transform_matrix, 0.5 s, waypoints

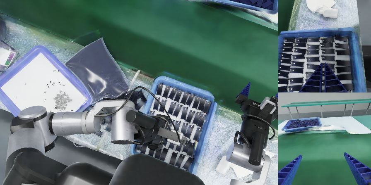R 543 -301 137, 97 -1 -24, -1 -100 -1, 103. L 260 -53 106, 12 -62 -78, -99 -5 -11, 7. Camera 135 22 1155, 22 9 -97, 38 -93 0
right matrix: 0.244 -0.013 0.970 0.543 -0.012 -1.000 -0.010 -0.301 0.970 -0.010 -0.244 0.137; gripper: 0.103
left matrix: -0.029 -0.992 0.122 0.260 -0.787 -0.052 -0.615 -0.053 0.617 -0.114 -0.779 0.106; gripper: 0.007

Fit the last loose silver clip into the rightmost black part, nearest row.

right matrix: 0.244 -0.014 0.970 0.543 -0.013 -1.000 -0.011 -0.301 0.970 -0.010 -0.244 0.137
left matrix: -0.256 -0.966 -0.042 0.226 -0.755 0.227 -0.616 -0.134 0.604 -0.125 -0.787 0.051; gripper: 0.003
